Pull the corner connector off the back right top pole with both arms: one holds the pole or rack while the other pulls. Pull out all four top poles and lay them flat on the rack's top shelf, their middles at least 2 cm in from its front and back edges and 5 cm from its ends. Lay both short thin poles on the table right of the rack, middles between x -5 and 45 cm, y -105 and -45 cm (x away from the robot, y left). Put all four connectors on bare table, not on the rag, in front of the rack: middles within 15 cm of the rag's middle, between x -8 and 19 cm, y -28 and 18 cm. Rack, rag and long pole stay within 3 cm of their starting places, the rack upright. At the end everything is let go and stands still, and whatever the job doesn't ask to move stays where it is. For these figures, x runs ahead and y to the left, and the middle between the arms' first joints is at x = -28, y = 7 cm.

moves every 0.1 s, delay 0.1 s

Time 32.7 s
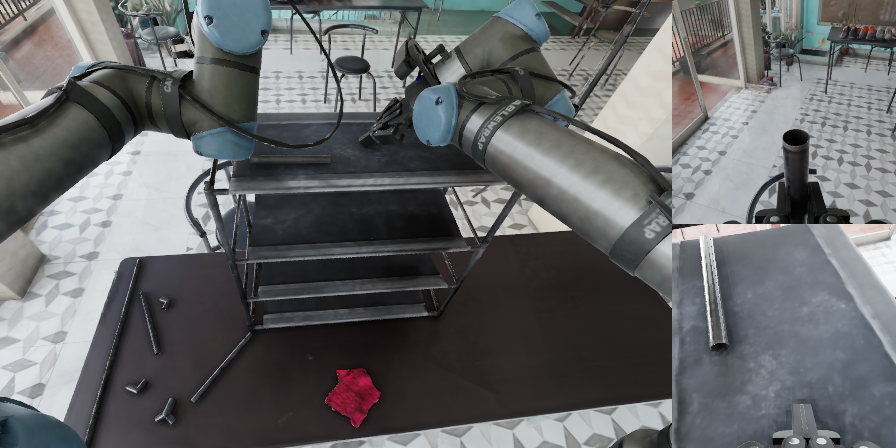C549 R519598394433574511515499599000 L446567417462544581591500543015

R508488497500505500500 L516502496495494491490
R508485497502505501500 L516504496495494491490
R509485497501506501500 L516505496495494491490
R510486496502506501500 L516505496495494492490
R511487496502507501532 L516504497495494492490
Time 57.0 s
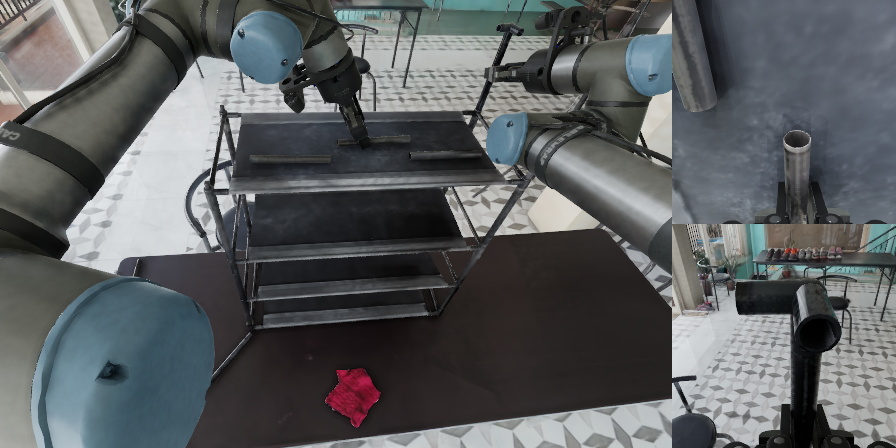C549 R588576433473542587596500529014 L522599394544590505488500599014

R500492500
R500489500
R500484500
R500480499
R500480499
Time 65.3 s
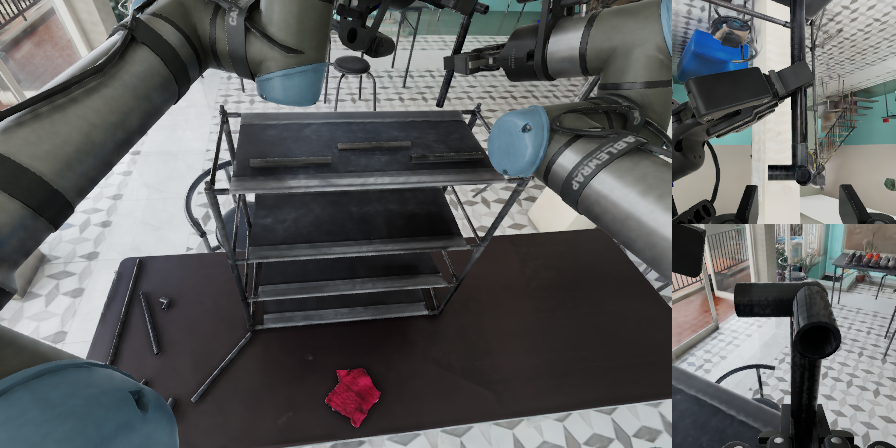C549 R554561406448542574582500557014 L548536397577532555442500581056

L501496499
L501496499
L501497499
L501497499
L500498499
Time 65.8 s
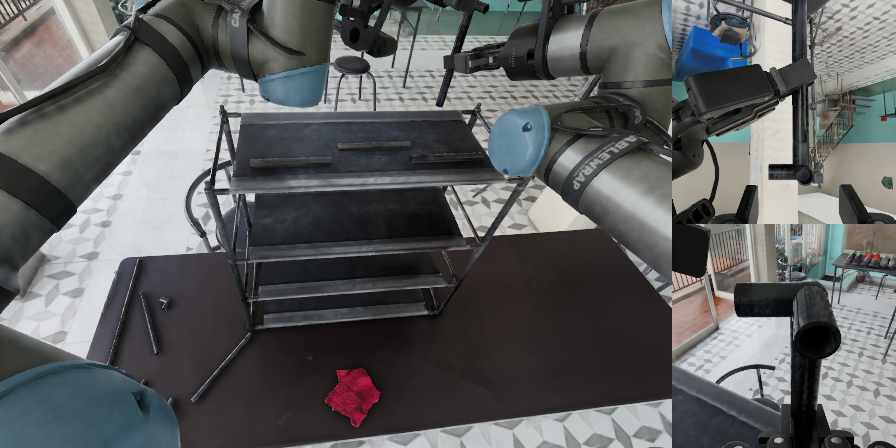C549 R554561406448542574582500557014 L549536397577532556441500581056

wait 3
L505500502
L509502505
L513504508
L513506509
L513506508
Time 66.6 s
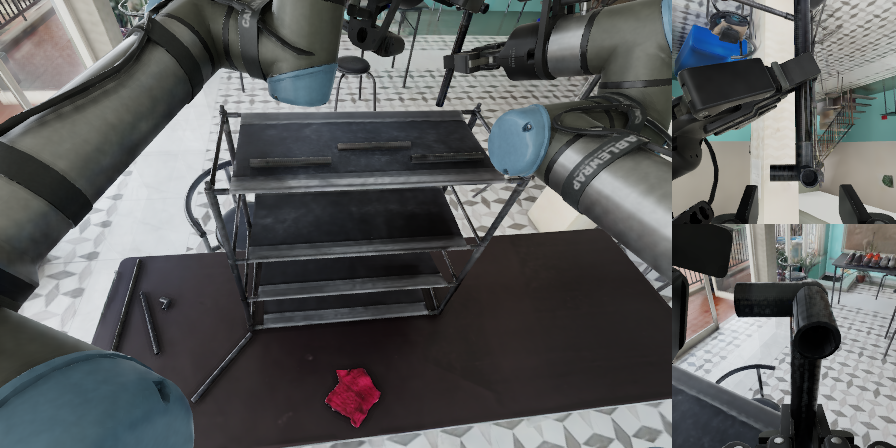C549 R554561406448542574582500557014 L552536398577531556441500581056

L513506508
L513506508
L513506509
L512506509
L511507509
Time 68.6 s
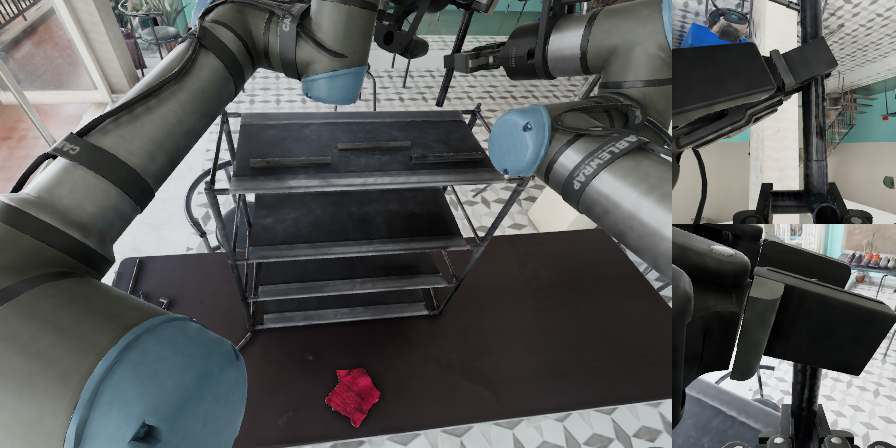C549 R554560406448542575582500557014 L561538404577531556441501581037

L500487500
R500503500 L500485500
R500504500 L500482500
R500504500 L500485500
R500503501 L500490501
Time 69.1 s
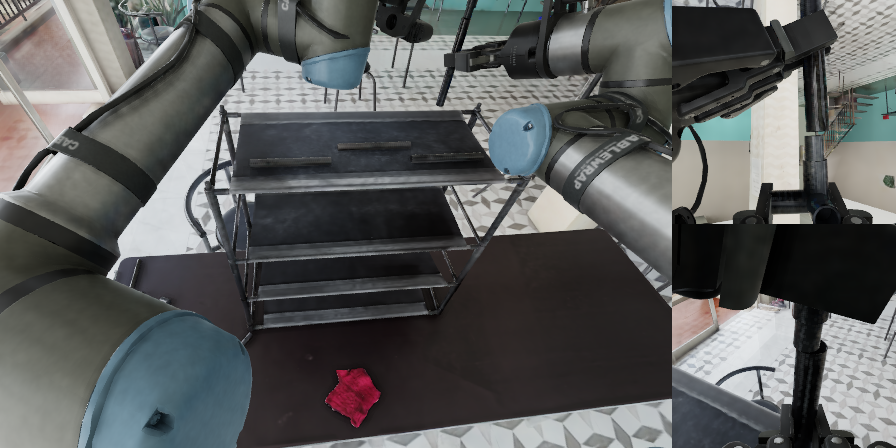C549 R554560406448542575582500557015 L561532404577531556441500581037

R500502501 L499497500
hold
hold
L499497500
L499497500
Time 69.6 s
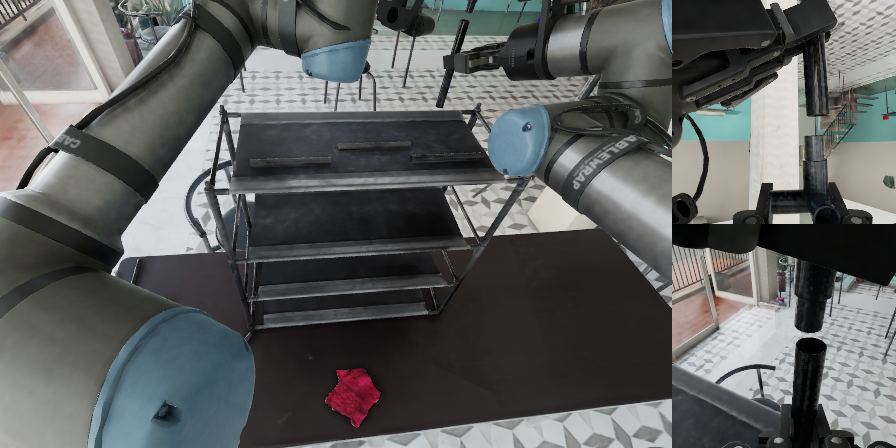C549 R554561406448542574582500557015 L561531404577531556441501581037

L500498500
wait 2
L498501500
L491499499500500501490
L480497496
L469492492500500502490
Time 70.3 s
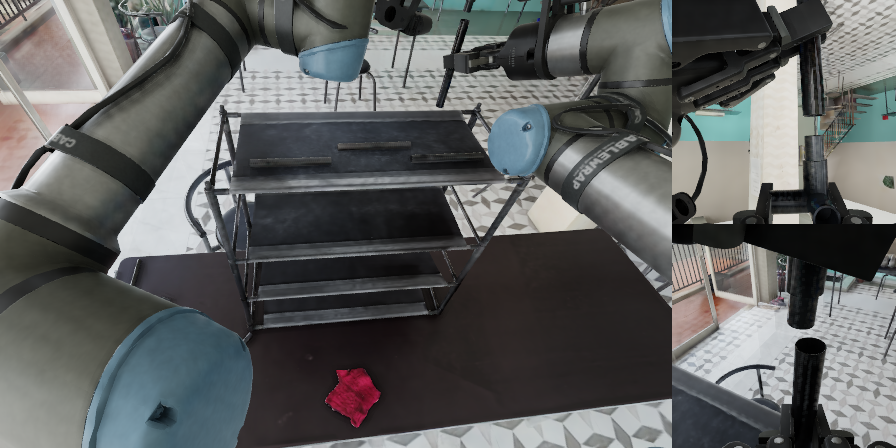C549 R554561406448542574582500557014 L559531404577532556441500581037

L460492489500500502490
L452491485500500503490
L445494480499500503490
L439495473499501503490
L436498466
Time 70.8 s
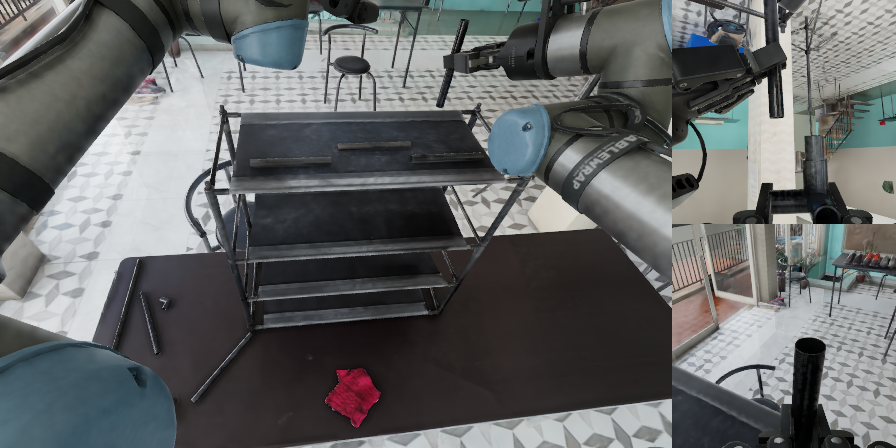C549 R554561406448542574582500557014 L539529398575535556441499581037

L435501459500501502490
L435505452
L437511446499500502490
L441517441
L447522438
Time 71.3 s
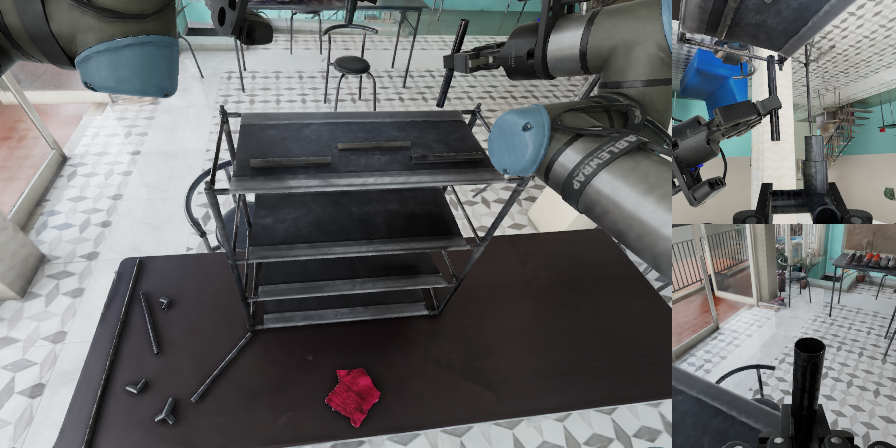C549 R554561406448542574582500557014 L510532378575538554442498581037

L452528435
L458534435
L465538435500500498490
L471542438
L477544441501499497490
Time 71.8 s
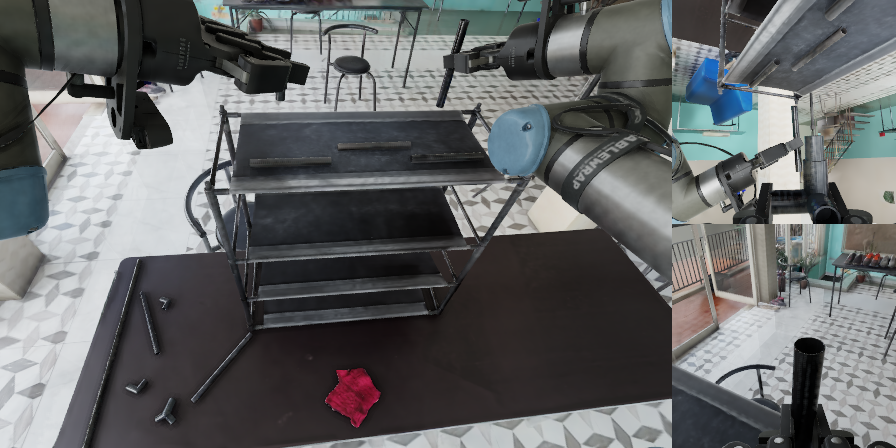C549 R554561406448542574582500557014 L490546350575538554442499581037

L482545446
L487545452502499497490
L491544458502499498490
L494541465502499497490
L496536471
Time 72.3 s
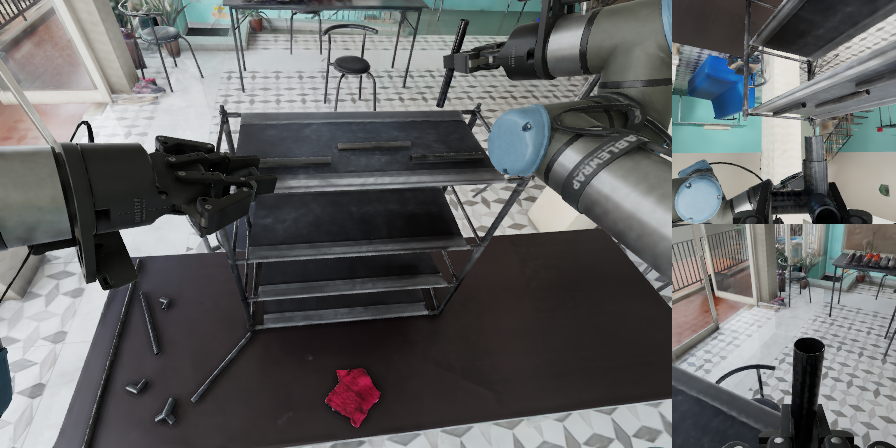C549 R554561406448542574582500557014 L483567327576534556440500580037

L498529478501499498490
L499522484
L500513491
L500505496
hold
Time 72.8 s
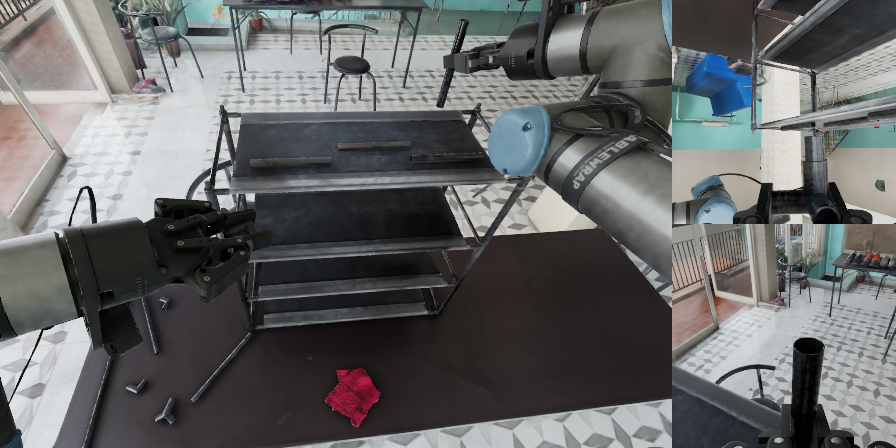C549 R554561406448542574582500557014 L483578319576532557439500580037

hold
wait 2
L500503502
L500509506499501503490
L500520513498502506490
L502532519496503511490
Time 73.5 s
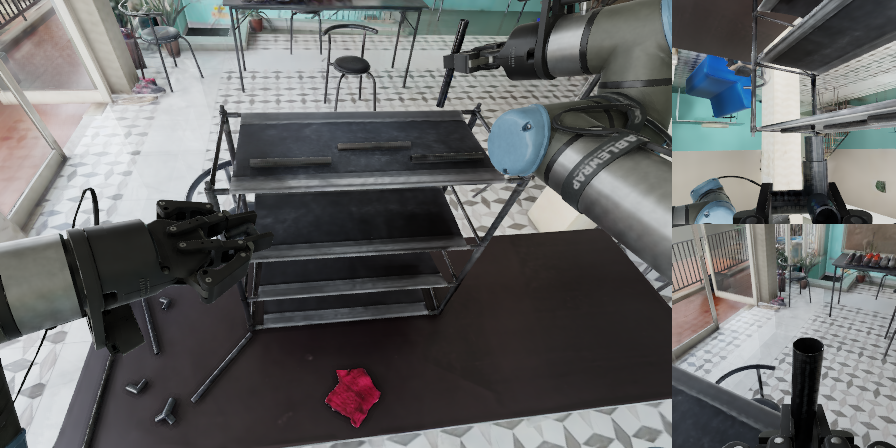C549 R554561406448542574582500557014 L482580320575533557440499580037

L504545524495504515490
L507557527495506520490
L509569528495509523490
L513580526494512526490
L517590523494515529490
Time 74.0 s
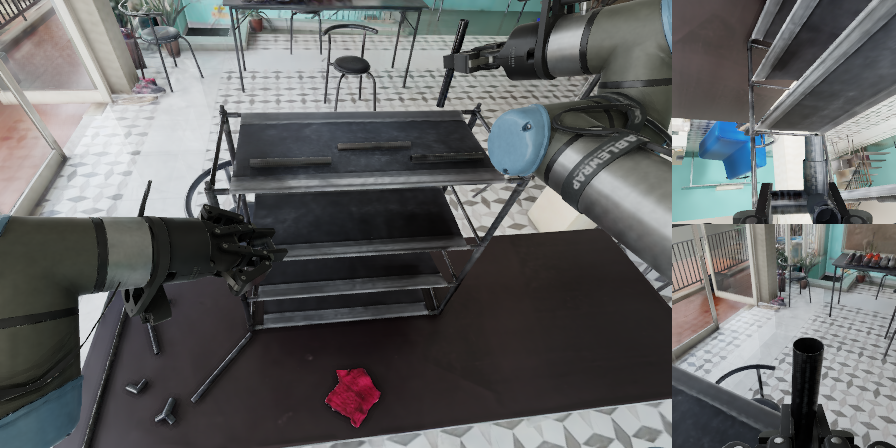C549 R554561406448542574582500557014 L485604331567557547449490586037

L520598517495518532490
L521604512496521534490
L522606504496524535490
L522606498497526536490
L520603492498528535490
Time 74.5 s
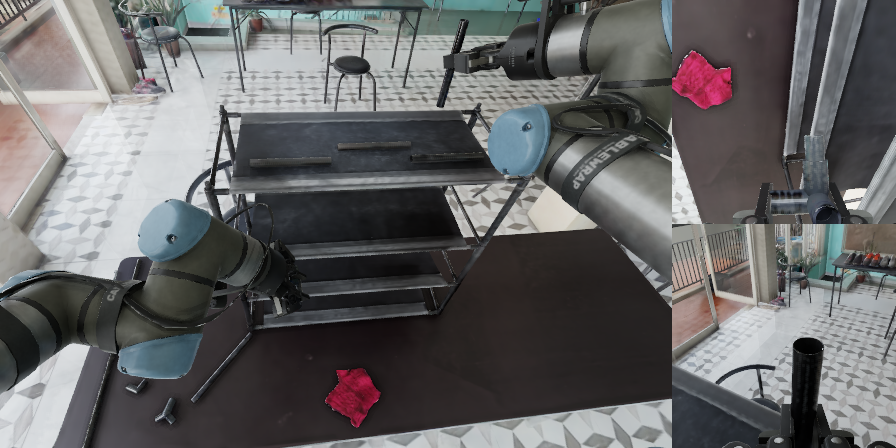C549 R554561406448542574582500557014 L494649337540588524486479597037

L518599487499529534490
L515591484499529532490
L513582481499528530490
L510571482499526527490
L508560483500523524490
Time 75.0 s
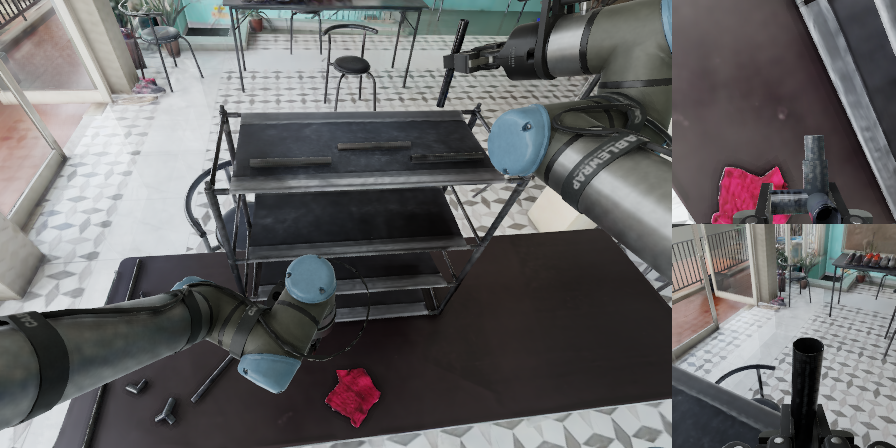C549 R554561406448542574582500557014 L501691330499599514538488591037

L507548486500520520490
L505535488500515515490
L503521493500509509490
L501509497500504504490
L501502500
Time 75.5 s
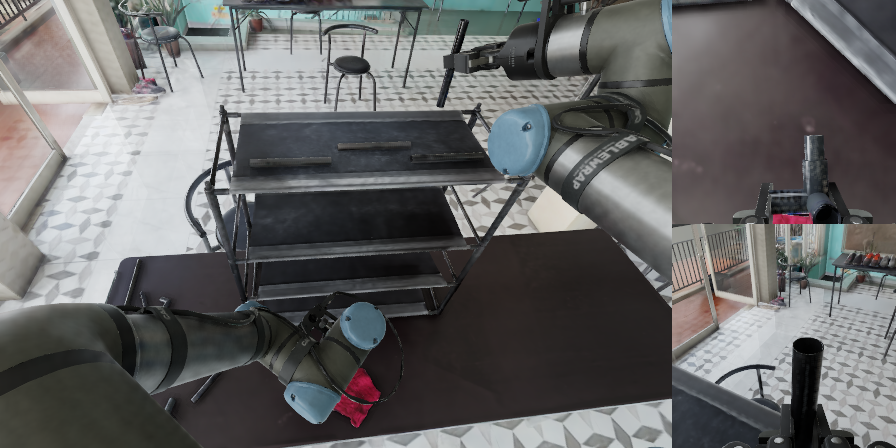C549 R554561406448542574582500557014 L503708324478596516561501579037

hold
hold
hold
R501502500494504503490 L501503500
R501504501489510505490 L500506500
R502504501485514507490 L500508501
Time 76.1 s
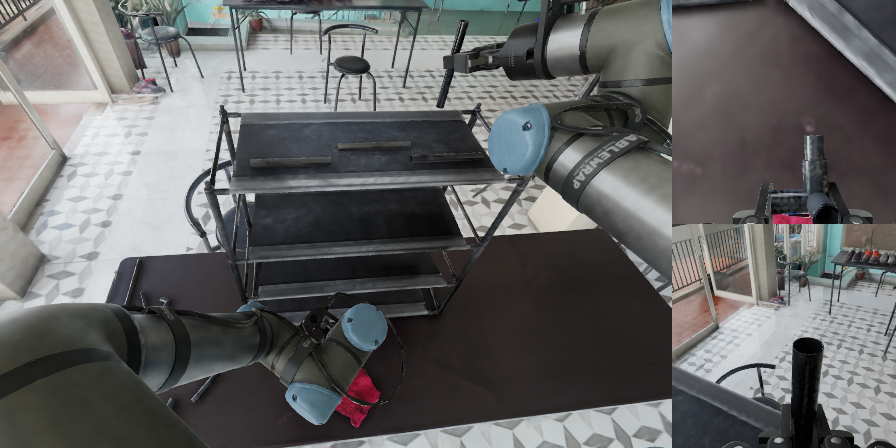C549 R554561406450544574584504555014 L503709324478596516562501578037

R502503501485515506490 L500508500
R503502500484514507490 L500508500
R502503500484515507490 L500508500
R502503500485515507490 L499508500
R501504501485515507490 L500508500
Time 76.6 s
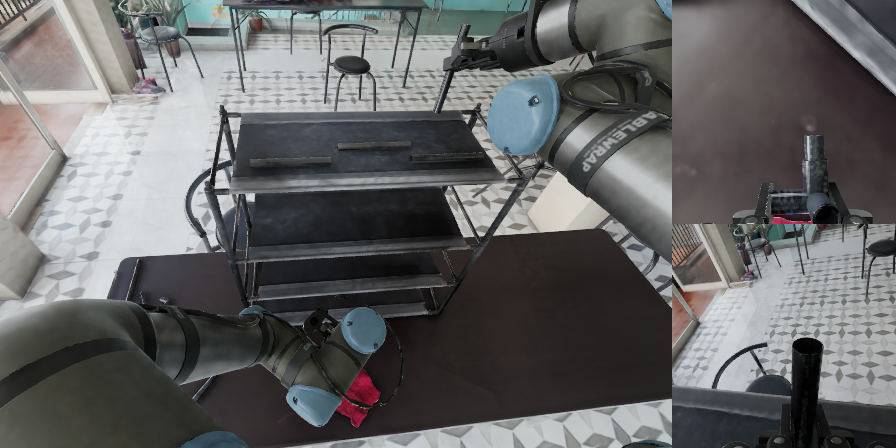C549 R555563406461558572592524531014 L503712325478596517562501578037

R502504502485514507490 L499508500
R502505501484515507490 L499508500
R502506501484515507490 L500507500
R501506501484515507490 L499508500
R501507501484514507490 L499508500
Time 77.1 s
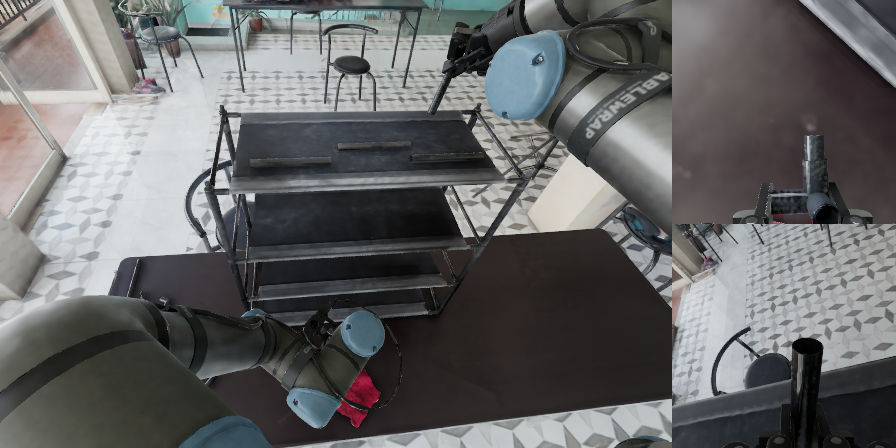C549 R556565407470571564592538501014 L503716325478596517562501578037

R502507501484514506490 L499508500
R502508501484515506490 L499508500
R502508501485515507490 L499508500
R502508501485515507490 L499508500
R502509501485515507490 L500508500
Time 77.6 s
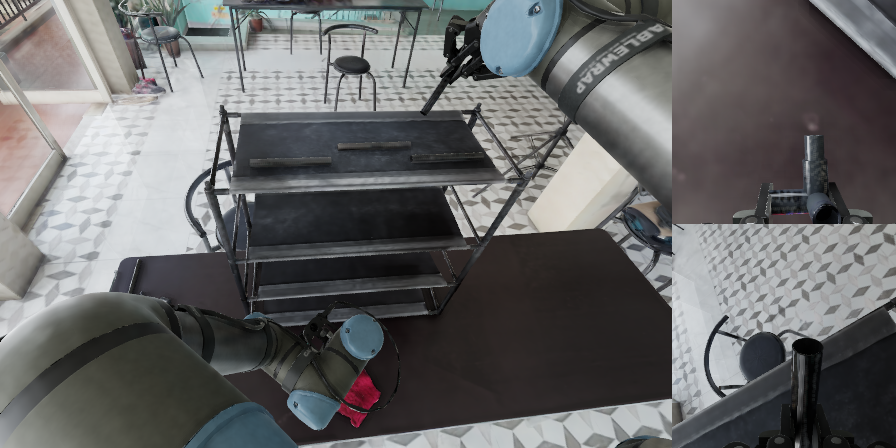C549 R556569407475582551585544471014 L503719325478596517562501578037

R502509501484515507490 L500508500
R503510500484515507490 L500508500
R503510501484515507490 L500508500
R502511501484515507490 L500508500
R502511501484515507490 L500507501
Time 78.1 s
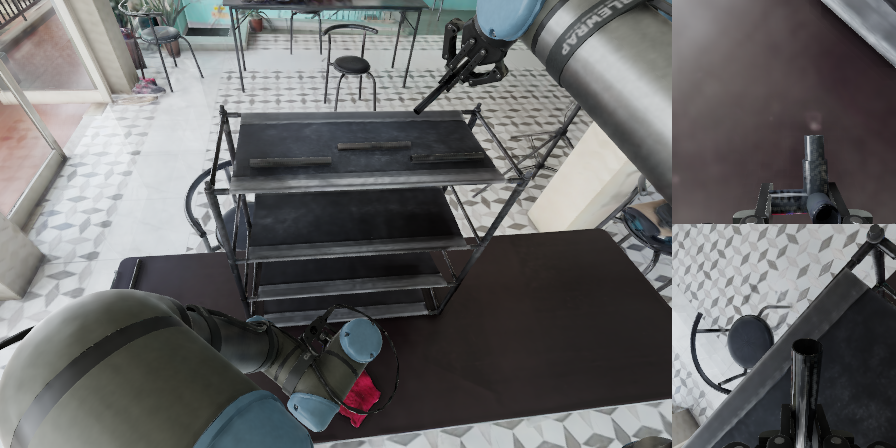C549 R557573407476590536570542442014 L503723324478596516562501578037

R502511500484514507490 L500507501
R502512501485515507490 L500507501
R502513501484515507490 L500508500
R502513501484515507490 L500508500
R502512501484514507490 L500508500
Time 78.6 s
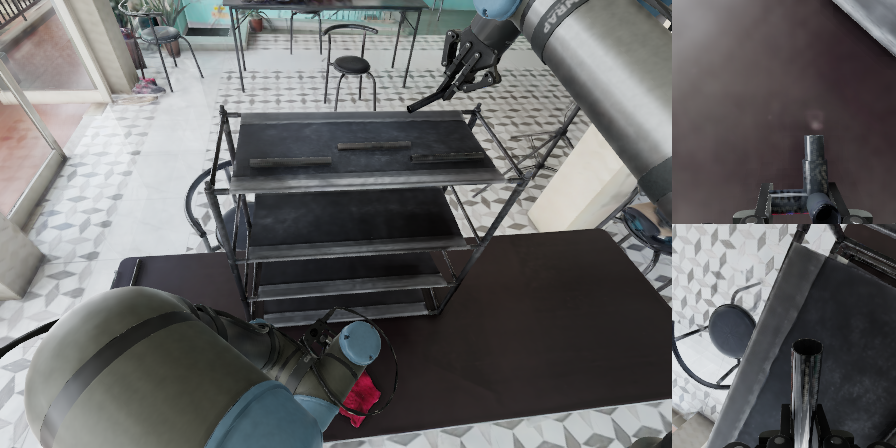C549 R557578408472594519549531419014 L503726324478596516562501578037

R501513501485515507490 L500508501
R501513501484515507490 L500507501
R502514500485515506490 L500508501
R502515501485514506490 L500507500
R502516500488512505490 L500508500
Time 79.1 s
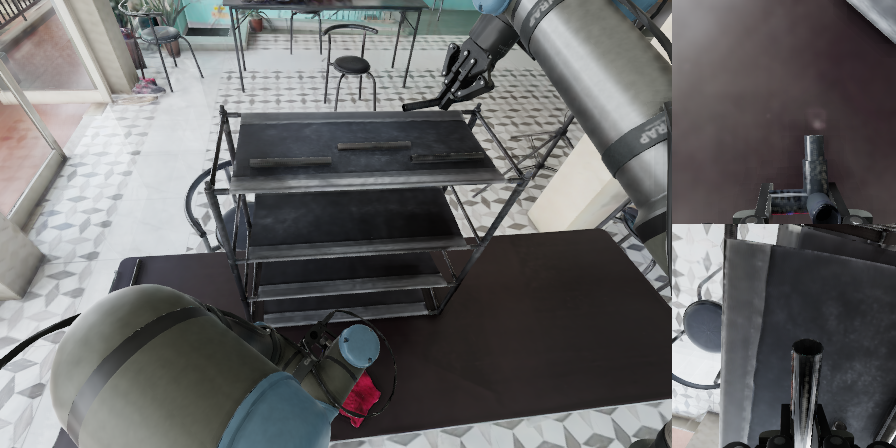C549 R558584408464593503527514405014 L503729324478596516562501578037

R501516501489510505490 L500507500
R501516500492507504490 L500508500
R501517500493506503490 L500508501
R501517500496503501490 L500508501
R501517501 L500507501
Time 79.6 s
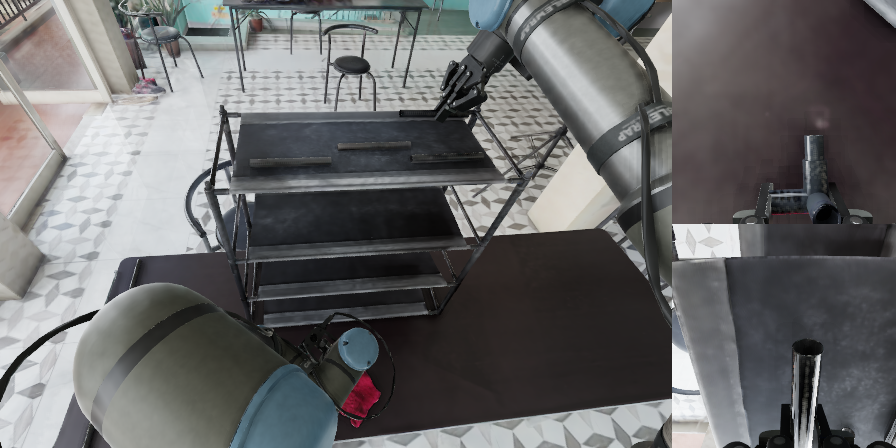C549 R558591408458591495514501401014 L503733324478596516562501578037

R501517501 L500505500
R501517500 L500503500
R501512500 L500502500
R501506499 L500502500
R501501500500501501518 L500501501501500500514
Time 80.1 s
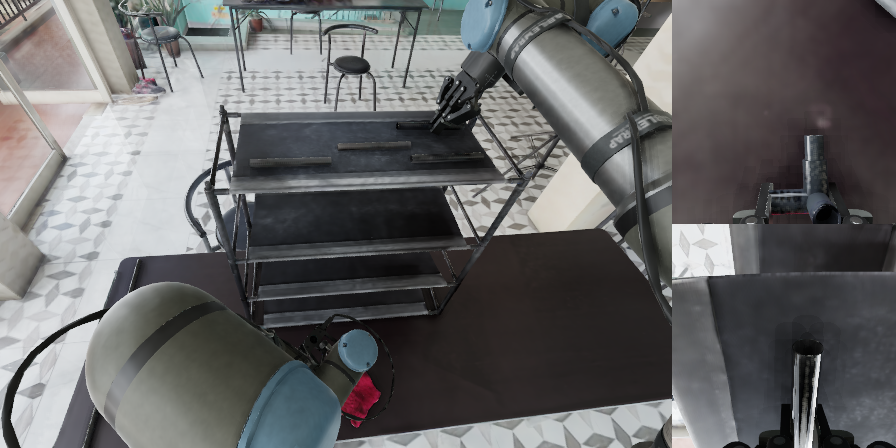C549 R558598408458591494513500401014 L503735324478596516562501578037

R501500499500501501518 L500500501501500500514
R501499500500501501518 L500499500500500500514
R501499500500500500509 L499500499500500500509
R501492500 L500494499
R501487500 L500488501
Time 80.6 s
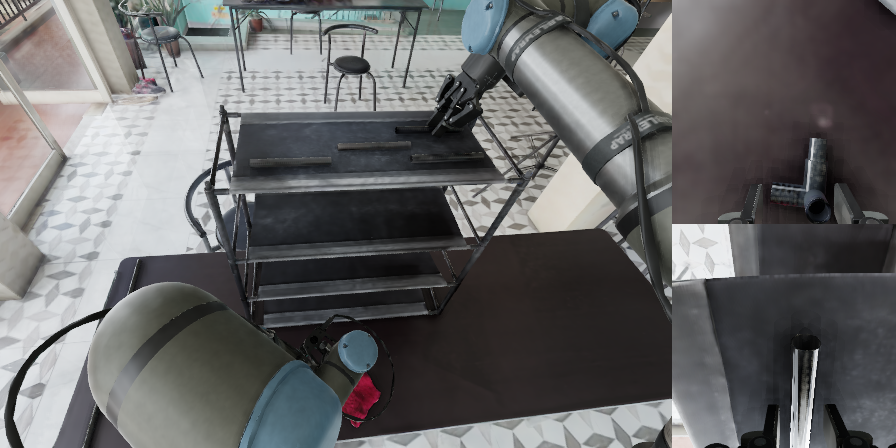C549 R558598408458590494513500401032 L503735324478596517562501578051

R501484500 L500484501
R501485500 L500485500
R500485500500500500540 L500485501
R500485501500500500540 L500485500
R500485501500500500540 L500485501
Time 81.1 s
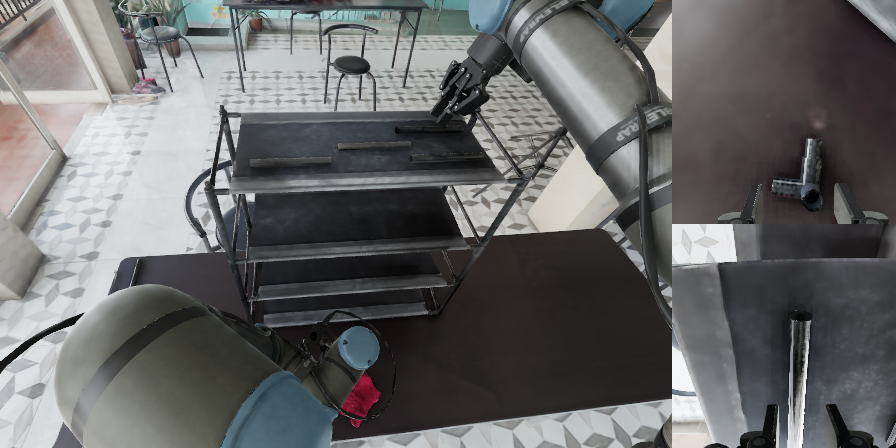C549 R558590408458590495513500401040 L503729324478596517562500578051

R500485501500500500540 L500485500
R500491500500500500528 L500490500
R500497500500500500515 L500495500
hold
hold
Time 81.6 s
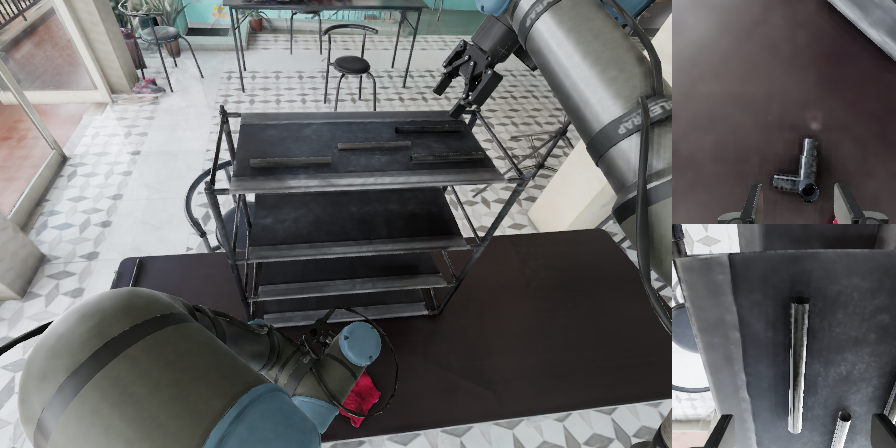C549 R558586408458590495513500401087 L503725324478596517562500578051

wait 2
L495500502500497499500
L480501507500488495500
L459502514501475490500
L440502518502462486500
L427500518502453483500
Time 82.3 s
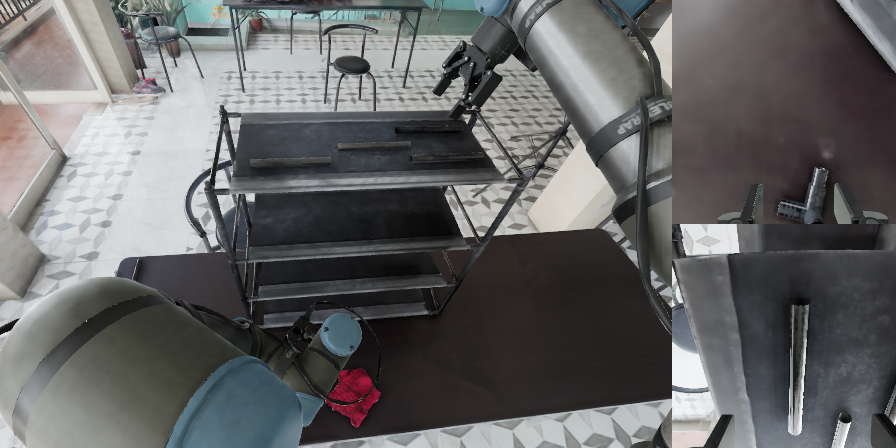C549 R558586408458590495513500401087 L494725328482597514546495589051

L419498514502446481500
L416494509503442479500
L418491504504441479500
L425487499504444480500
L435485496504449481500
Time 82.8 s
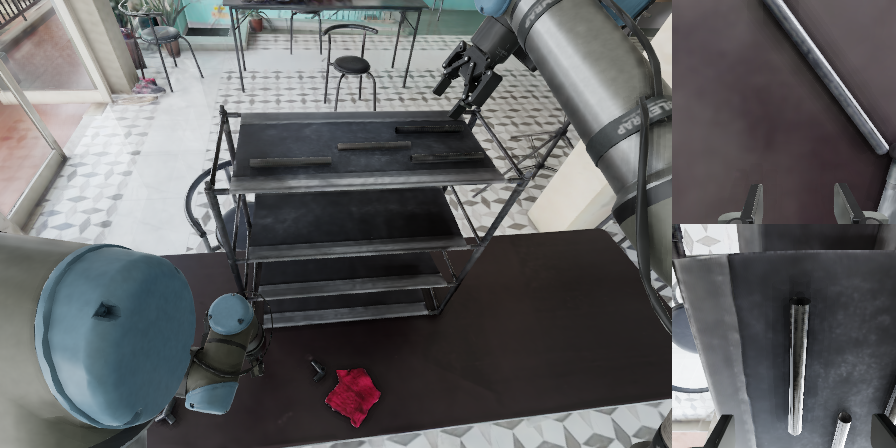C549 R558586408458590495513500401087 L458723332503599512461490591051

L448484493504456484500
L461486493503466487500
L476490496502479492500
L489496499501491496500
L498499500
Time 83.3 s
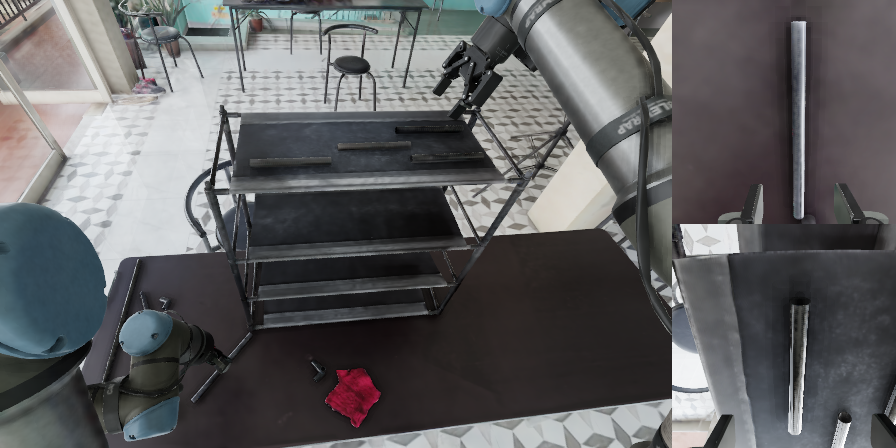C549 R558586408458590495513500401087 L439717330514597521417500556051

hold
hold
hold
L499505497500500500490
L497510495500500500490
L495514494500500500491
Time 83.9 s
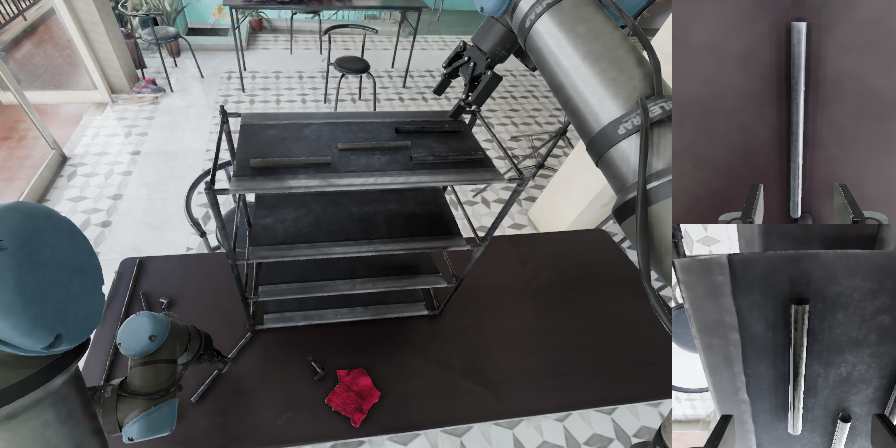C549 R558586408458590495513500401087 L439718330514597522417500555045

L495514494
L495514494
L495514494
L495514495
L496514494
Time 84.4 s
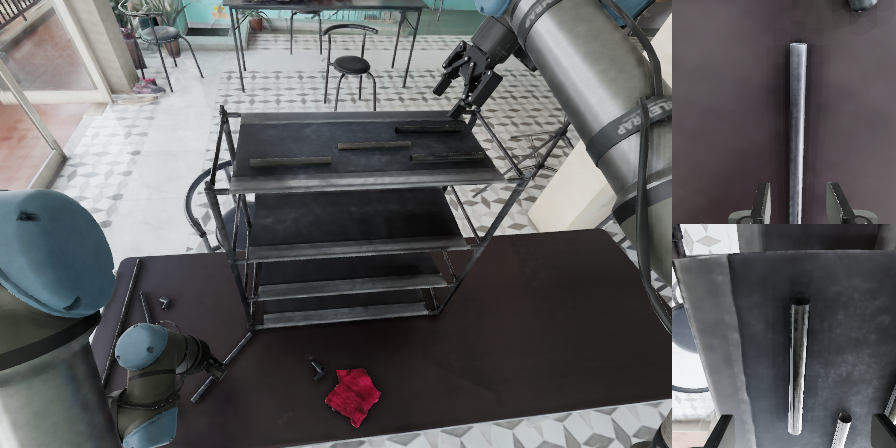C549 R558586408458590495513500401087 L436724327514597522417500555041

L496514495
L497514496
L498515498
L500515500
L501515502
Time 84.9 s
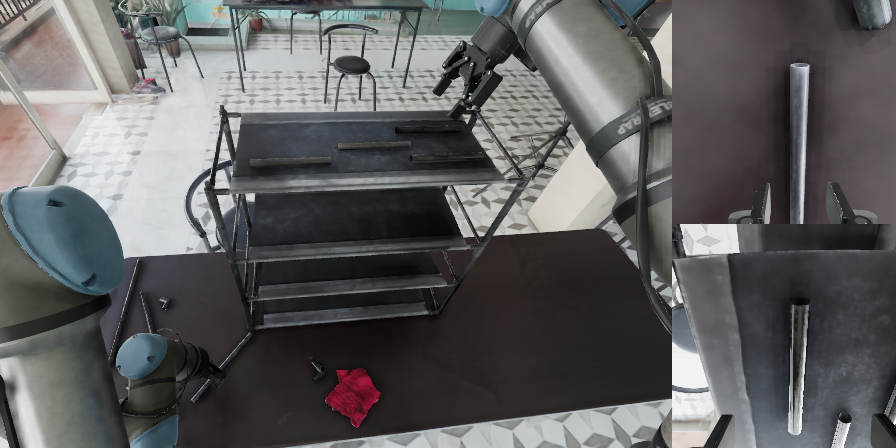C549 R558586408458590495513500401087 L435730326514597522417500555041

L502515503
L502512503
L501509502
L500505501
L500505501
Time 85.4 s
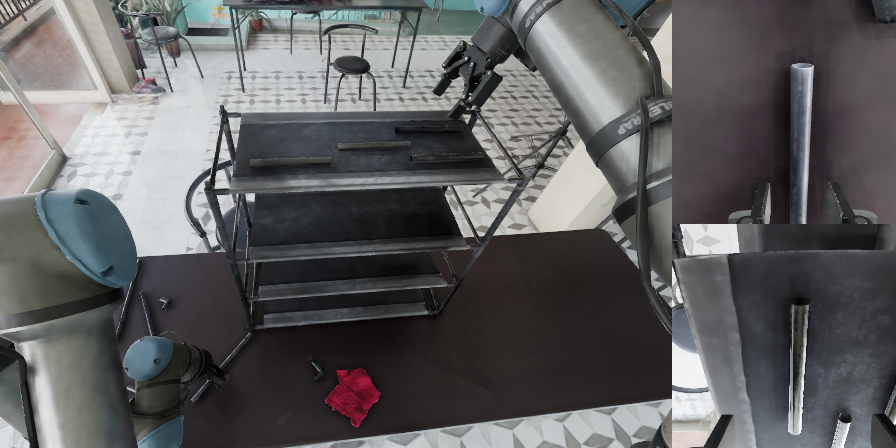C549 R558586408458590495513500401087 L436735327514597522417500555041

L500503500500500500460
L500502500500500500460
L499500499500501500461
L499500499500501500476
L499500499499500500490
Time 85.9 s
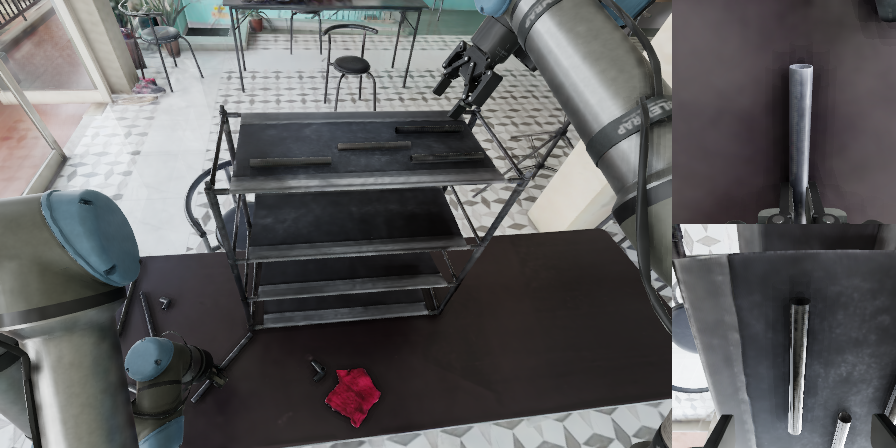C549 R558586408458590495513500401087 L436736327514597522417500556011

L500500499500500500490
L500495499500500500490
L500489500
L500484500
L500483500
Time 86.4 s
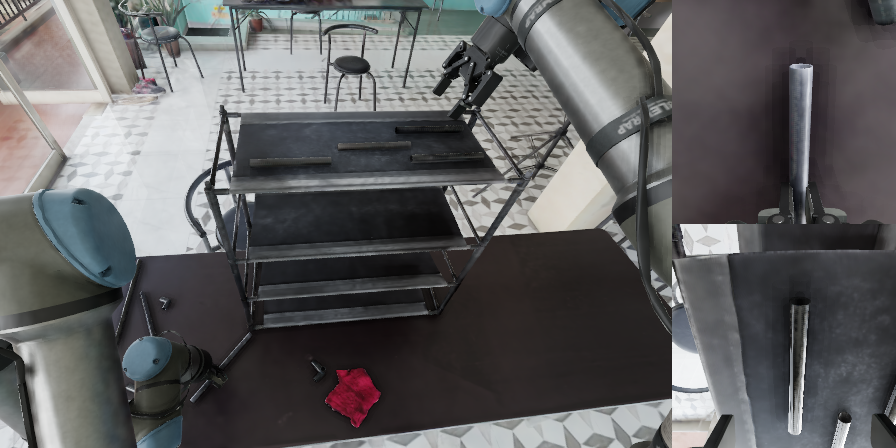C549 R558586408458590495513500401087 L436734326514597522417500556011

L500484500
L500484500
L500484500
L500483500
L500489500
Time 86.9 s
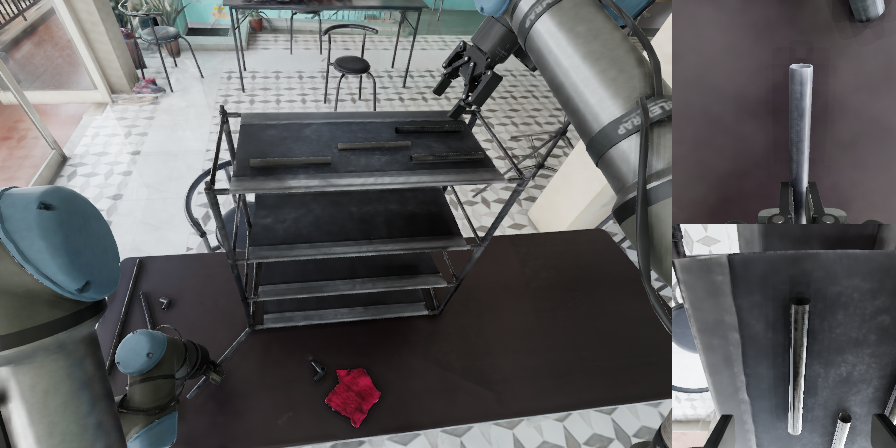C549 R558586408458590495513500401087 L436726326514597522417500556011

L500495500
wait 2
L500500497
L500500495
L500499493
L500499495
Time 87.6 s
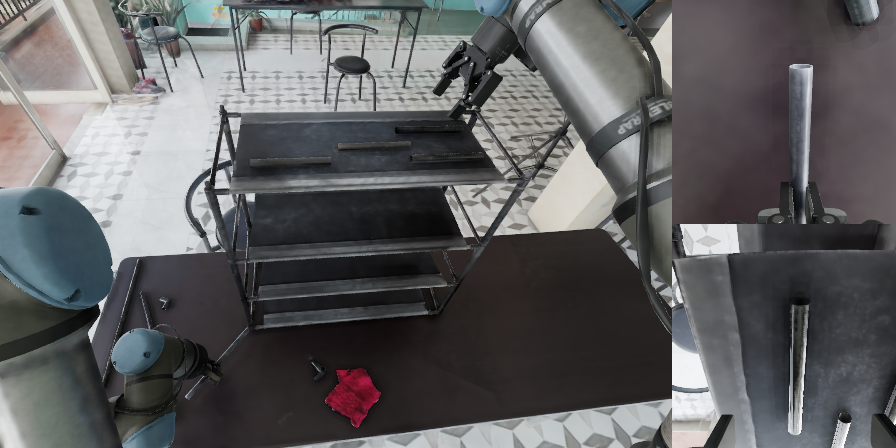C549 R558586408458590495513500401087 L436724325514597522417500556011

L500499495
L500499496
L500499496
L500499497
L500499497
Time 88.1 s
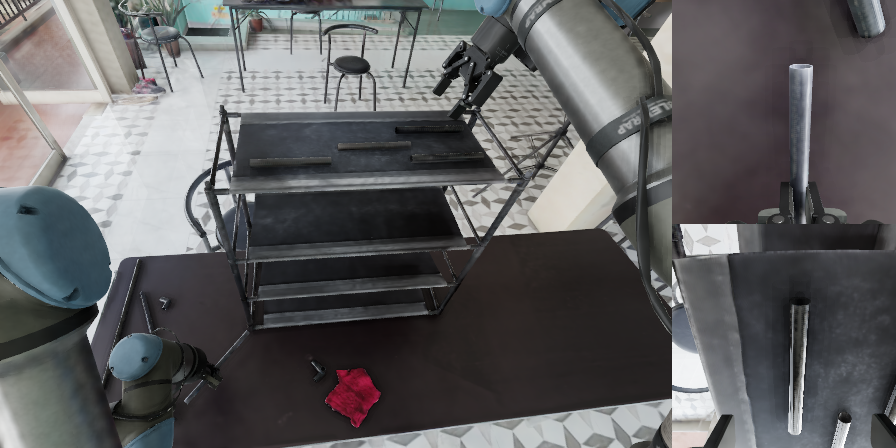C549 R558586408458590495513500401087 L436724323514597522417500556011

L500499497
L500499498
L500499498
L500499498
L500499498
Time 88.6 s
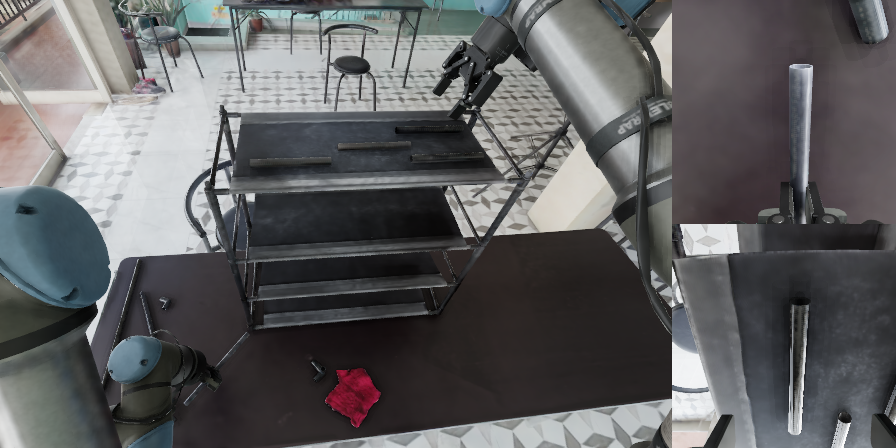C549 R558586408458590495513500401087 L436724322514597522417500556011

L499499498
L499499498
L500499497
L500499498
L500499497
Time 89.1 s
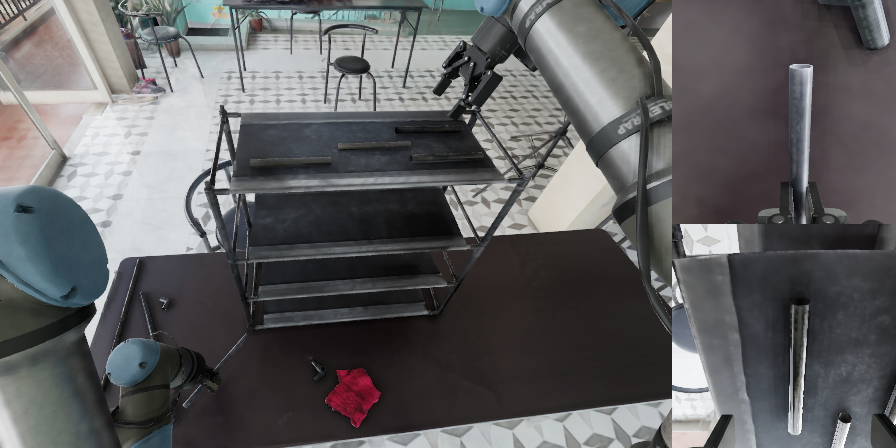C549 R558586408458590495513500401087 L436724321514597522417500556011

hold
hold
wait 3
L504500501
L517501503499503500490
L535501507499508500490
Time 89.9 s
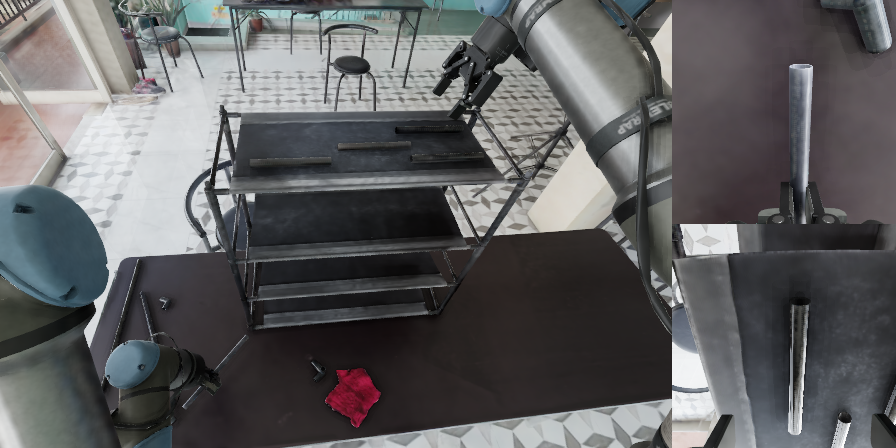C549 R558586408458590495513500401087 L437724320515597521417500556011

L555500509498512501490
L571499507499515501490
L585497502499517502490
L595494494499518501490
L601491485499518502490
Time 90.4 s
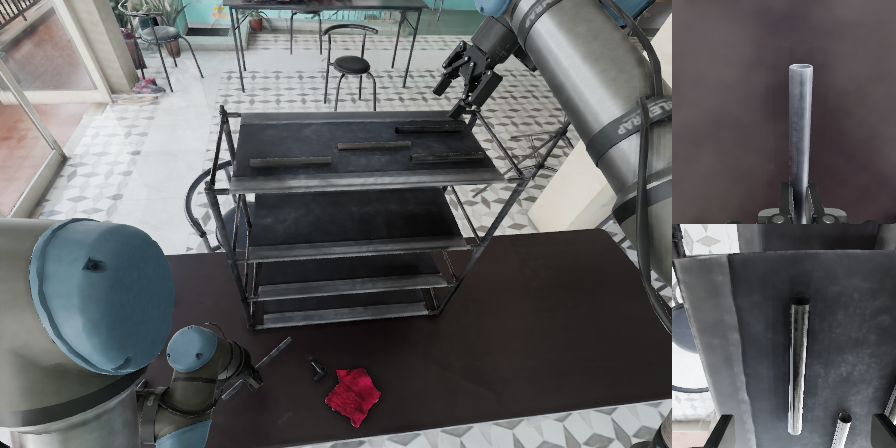C549 R558586408458590495513500401087 L465723322517597516431500572011

L600489476499518501490
L593488470499517502490
L581487468499514501490
L563489470500511501490
L539493479500507500490
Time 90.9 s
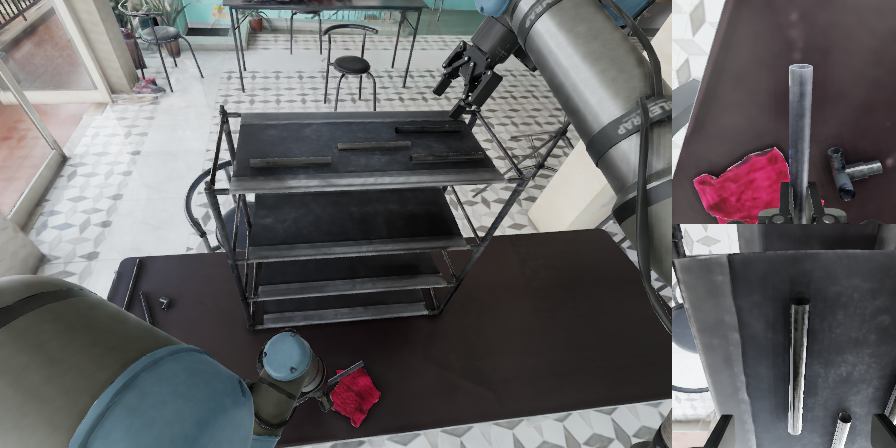C549 R558586408458590495513500401087 L506718310518598510451501587011

L517497490500503500490
L504499498
hold
hold
hold
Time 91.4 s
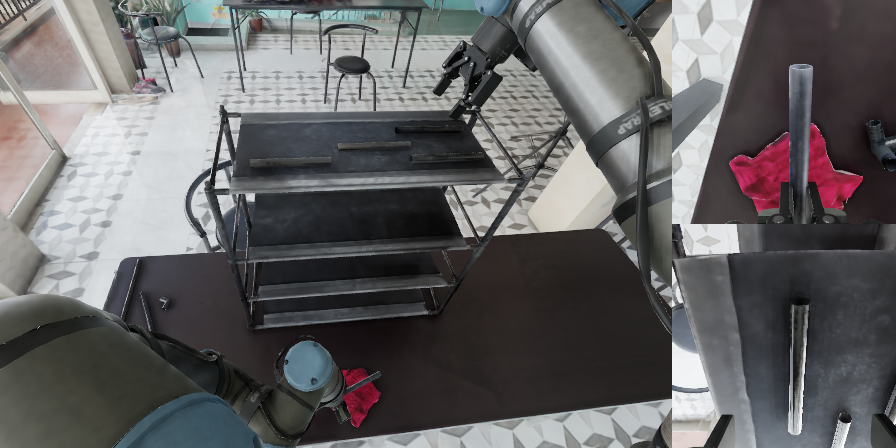C549 R558586408458590495513500401087 L513717307519598509455501589011

L503500502
L509501507
L518503515
L527506522
L536507528
L545508532501500500490
L554509535
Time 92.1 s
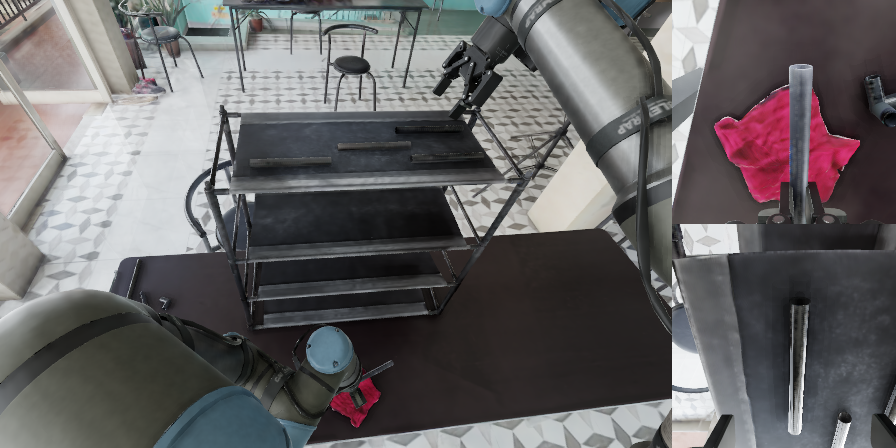C549 R558586408458590495513500401087 L524718315519598509455501589011

L561509535
L567509535
L571509532
L575510530501500500490
L577509525
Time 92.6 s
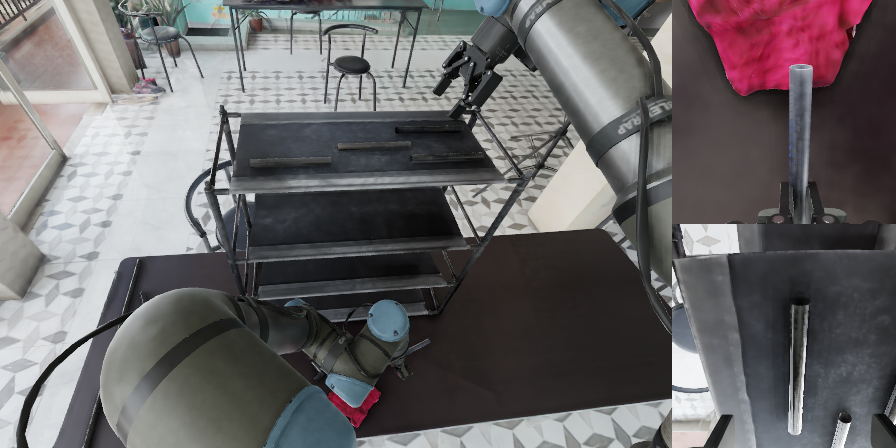C549 R558586408458590495513500401087 L553722331519598510455500589011

L577508520501500499490
L577507514
L575507508
L572506502500500499490
L566505497
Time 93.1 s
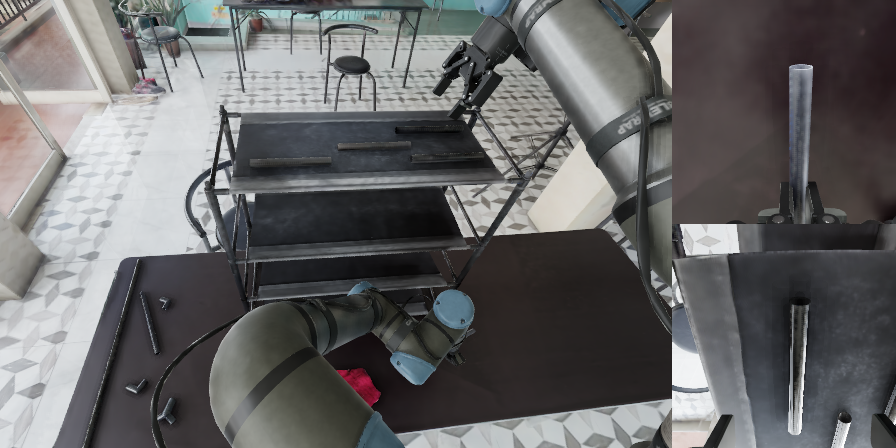C549 R558586408458590495513500401087 L588724338521597511455499589011

L560505494
L555504491
L547504489500500499490
L539503488
L530503489
